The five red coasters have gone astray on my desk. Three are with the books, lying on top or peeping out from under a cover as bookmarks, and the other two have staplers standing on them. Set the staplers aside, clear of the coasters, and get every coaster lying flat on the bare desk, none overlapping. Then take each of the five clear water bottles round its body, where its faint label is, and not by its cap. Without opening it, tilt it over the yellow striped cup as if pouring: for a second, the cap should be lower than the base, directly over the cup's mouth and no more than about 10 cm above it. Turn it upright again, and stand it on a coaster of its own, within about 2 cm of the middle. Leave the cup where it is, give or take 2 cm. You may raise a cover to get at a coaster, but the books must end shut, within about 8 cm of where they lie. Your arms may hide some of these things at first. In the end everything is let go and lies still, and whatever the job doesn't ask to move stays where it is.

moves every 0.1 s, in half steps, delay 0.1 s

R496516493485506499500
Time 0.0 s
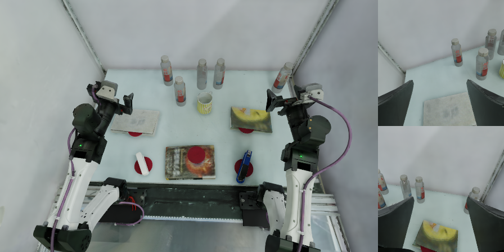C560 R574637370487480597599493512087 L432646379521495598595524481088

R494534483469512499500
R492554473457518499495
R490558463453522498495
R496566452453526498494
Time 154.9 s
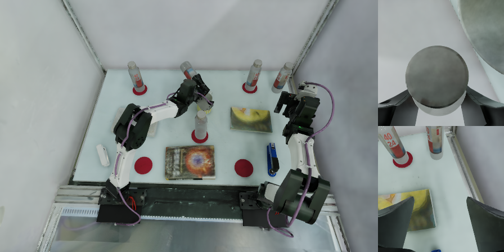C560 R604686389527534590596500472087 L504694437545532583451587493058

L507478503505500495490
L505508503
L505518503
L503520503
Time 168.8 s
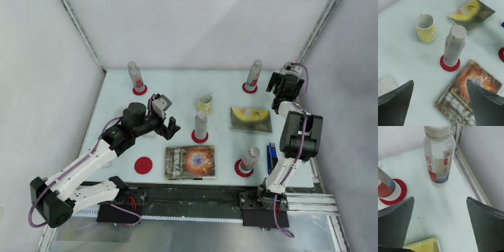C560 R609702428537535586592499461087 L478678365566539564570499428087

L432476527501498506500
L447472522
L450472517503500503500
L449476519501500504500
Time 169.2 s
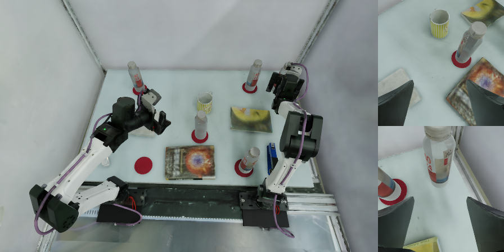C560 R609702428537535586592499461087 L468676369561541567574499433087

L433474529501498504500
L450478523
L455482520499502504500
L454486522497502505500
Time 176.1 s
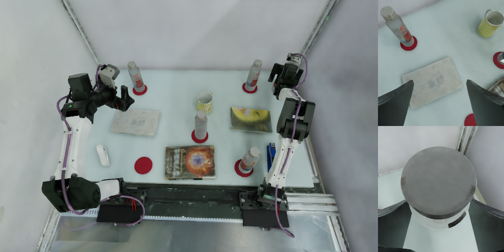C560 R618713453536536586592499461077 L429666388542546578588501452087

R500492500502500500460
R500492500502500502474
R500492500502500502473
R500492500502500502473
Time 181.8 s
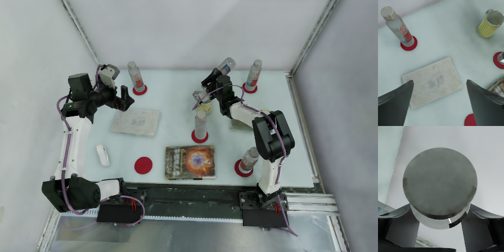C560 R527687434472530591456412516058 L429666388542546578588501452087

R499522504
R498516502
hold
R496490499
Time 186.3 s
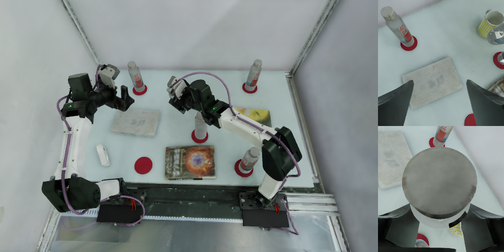C560 R479678390428534560551467580058 L429666388542546578588501452087

R445504426486484519490
R455504436487486515490
R455504434487486515490
R453500436487486517490
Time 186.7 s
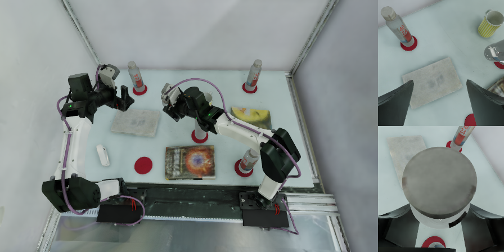C560 R472681381423535553547475585058 L429666388542546578588501452087

R447508428487486515490
R458506440488488513490
R456506438488488513490
R456510440488490513490
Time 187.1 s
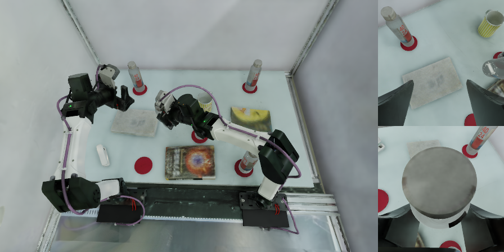C560 R465682372418534547543482588058 L429666388542546578588501452087

R448516431486488511490
R457516442490490508490
R457522444489492506490
R456532446489494506490
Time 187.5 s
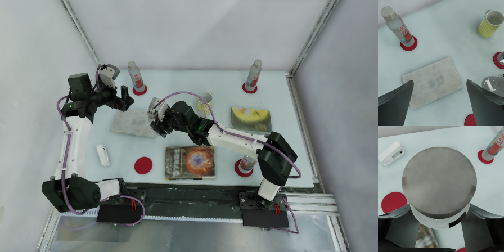C560 R458682362414532540538487592058 L429666388542546578588501452087

R448542440487494505490
R456544450486494503490
R456554450486494501490
R457556452485496499490
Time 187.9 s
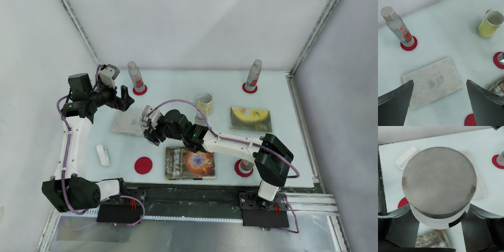C560 R451683354412531535534491594058 L429666388542546578588501452087

R447556446486496501490
R457552452490496500490
R453554455490496500490
R454550459490500502490
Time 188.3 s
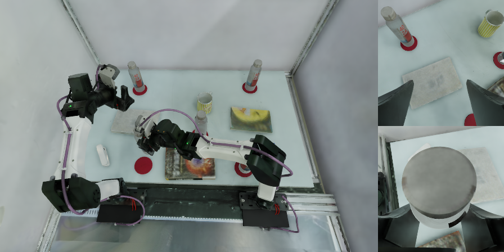C560 R444690344411534530530496595058 L429666388542546578588501452087

R446554457491500504490
R455546463493500504490
R462548474495500503490
R471542488497502505490
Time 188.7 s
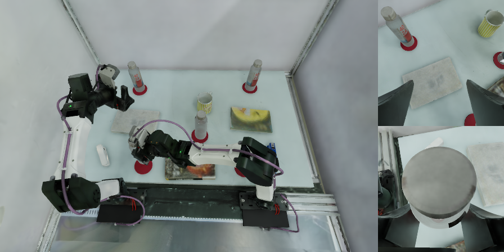C560 R439698337411536527528498596058 L429666388542546578588501452087

R473542498497504507490
R476548495497502505490
R482550494
R490548494
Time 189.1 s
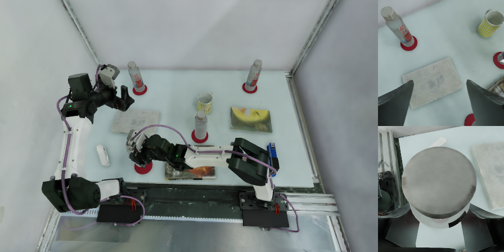C560 R436701336410534528529499596058 L429666388542546578588501452087

R495544497
R500544498
R500546498
R500550498
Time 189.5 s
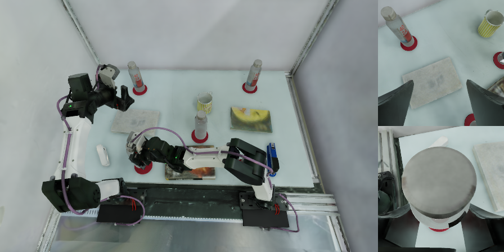C560 R435704336410533528529499596058 L429666388542546578588501452087

R500552498
R502546498
R502538498
R502530498
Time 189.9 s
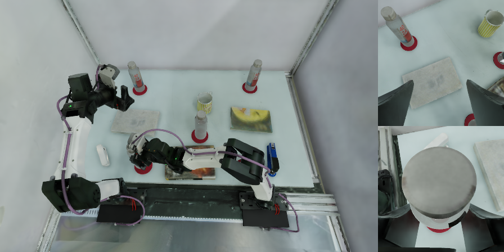C560 R435707336410533528529499596058 L429666388542546578588501452087

R502528498
R502528498
R502530498
R503528497
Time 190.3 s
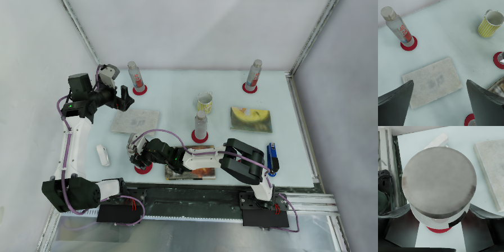C560 R435707336410532528529500596058 L429666388542546578588501452087

R503524497
R502510498
hold
hold
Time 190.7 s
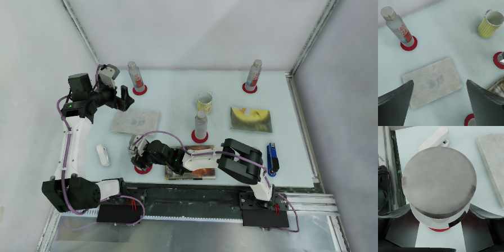C560 R435710336410534528530500595058 L429666388542546578588501452087

hold
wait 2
R500498500500500500530
R500498500500500500530
R500498500500500500528
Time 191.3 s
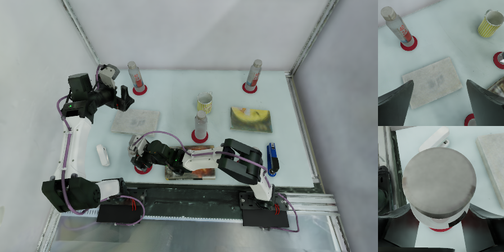C560 R435709336410532528530501596084 L429666388542546578588501452087

R504506499
R506510499
R506512499499500494500
R506512499499502494500
R533500491499502494500
R558486483
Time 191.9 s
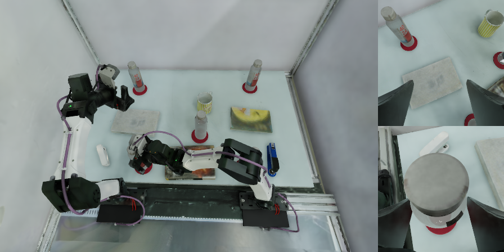C560 R434709336409532528530500595086 L429666388542546578588501452087

R564482482
R577438477
R583402476
R585416475
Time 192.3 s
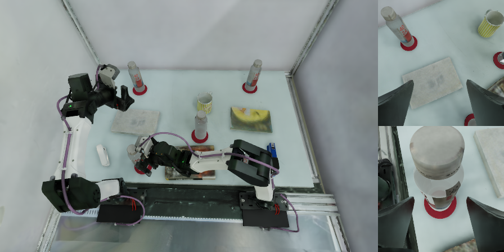C560 R445705333411534528530500595086 L429666388542546578588501452087

R575438478
R556474484
R548512485498500490500
R543522489497500488500
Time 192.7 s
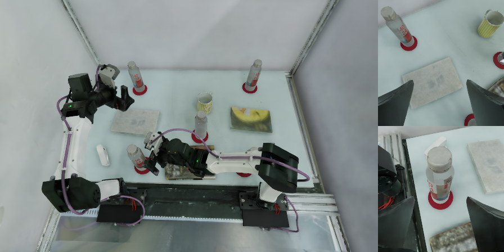C560 R453693330409529529530500595086 L429666388542546578588501452087

R539510490498500492500
R533496491
R529490492
R529494492
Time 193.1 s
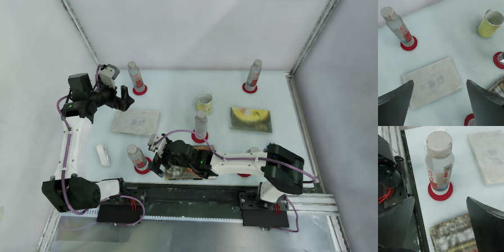C560 R457694329410532529530500595086 L429666388542546578588501452087

R529498492
R525504493
R520504496
R514504497
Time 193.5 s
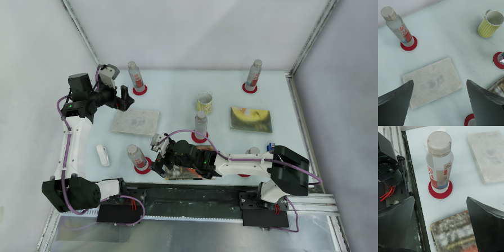C560 R459693328410532529530500595086 L429666388542546578588501452087

R514508497
R512506497
R512506497
R510504498
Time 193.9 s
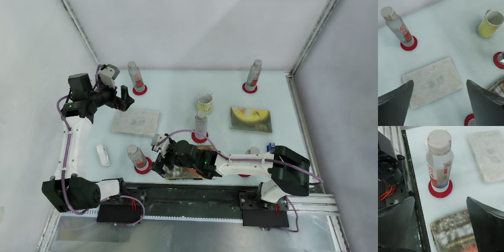C560 R460694328410533529530500595086 L429666388542546578588501452087

R508500498
hold
hold
hold
